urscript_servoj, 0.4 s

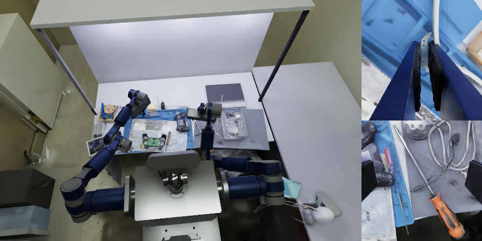R joints -64 125 83 -110 -45 115 4, 462 -173 161, 35 -10 -93, -26 -97 0, 86. L joints -146 -109 111 -30 -5 78 -69, 627 194 15, 18 -5 -98, 65 -74 15, 7. Camera -172 -12 1258, 50 -3 -86, -9 -100 -1
servoj([-1.1147, 2.1846, 1.4541, -1.9232, -0.7775, 2.0084, 0.0731]) # right
rq_move(0) # right
servoj([-2.5557, -1.9090, 1.9449, -0.5187, -0.0945, 1.3528, -1.2099]) # left
rq_move(235) # left

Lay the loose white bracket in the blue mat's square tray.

rq_move(120) # right
servoj([-2.5343, -1.9036, 1.9388, -0.6210, -0.0809, 1.4382, -1.2121]) # left
rq_move(204) # left
